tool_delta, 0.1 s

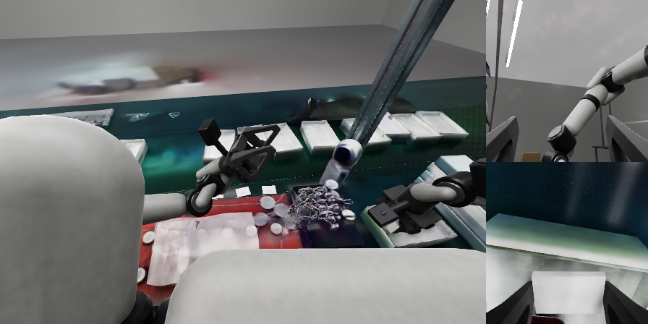R 394 472 230, 0 100 -1, -32 1 95, 48. L 52 218 271, 66 -73 -18, -26 0 -97, 62. Base. Camera 519, -1 72 70, 100 1 0

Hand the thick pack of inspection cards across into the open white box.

R499502497500499500510 L500500500500500500501 B500500500
